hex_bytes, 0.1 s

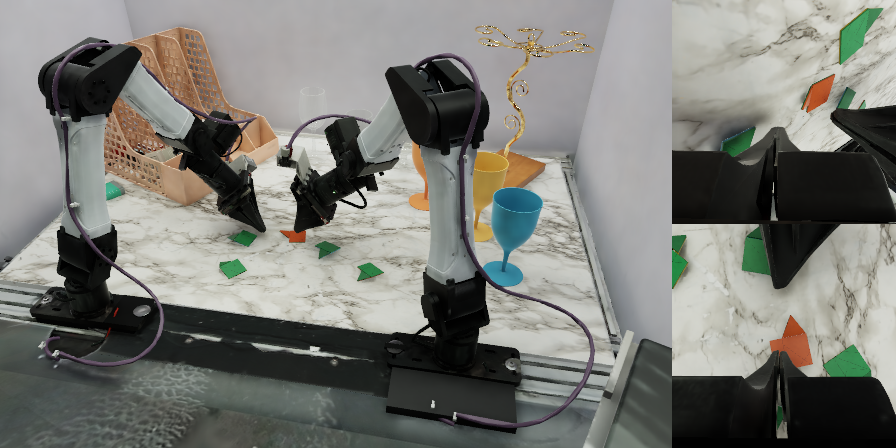R -75 644 951, -79 59 18, 19 -5 98, 0. L -156 661 973, 62 79 5, 78 -62 6, 0. Camera 687, 0 56 83, 100 0 0

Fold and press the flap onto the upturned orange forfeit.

7CA80382E8167ED818FFF8047EE8358167DB7F6FFF
